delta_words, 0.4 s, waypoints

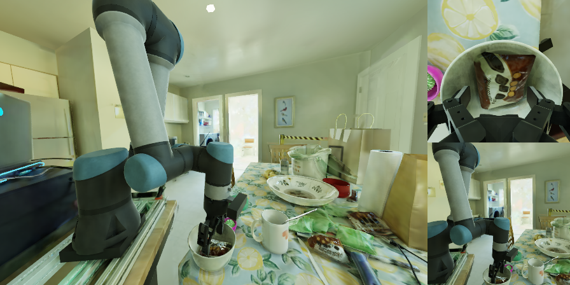R -13 336 388, -11 99 6, -49 0 -87, 78. Camera 388, 0 9 100, 100 3 0

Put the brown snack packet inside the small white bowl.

R up 35 tipaway 0 close 6
